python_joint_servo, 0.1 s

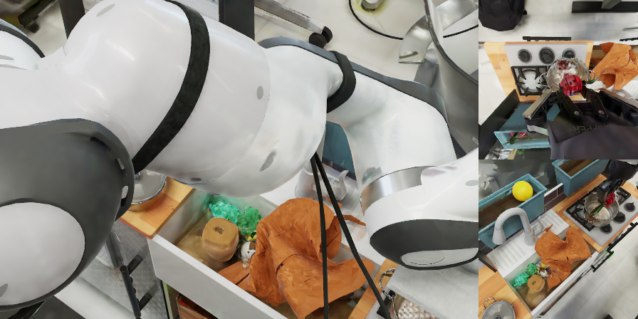R joints -19 60 -17 -76 29 139 -50, 644 -388 140, 13 1 -99, -4 100 1, 47. Camera 179 -400 941, 47 35 -81, 60 -80 0
arm.servo_j([-0.334, 1.051, -0.299, -1.330, 0.505, 2.427, -0.878])
arm.gripper.move(0.047)

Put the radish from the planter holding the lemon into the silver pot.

arm.servo_j([-0.351, 1.135, -0.272, -1.285, 0.519, 2.485, -0.889])
arm.gripper.move(0.007)
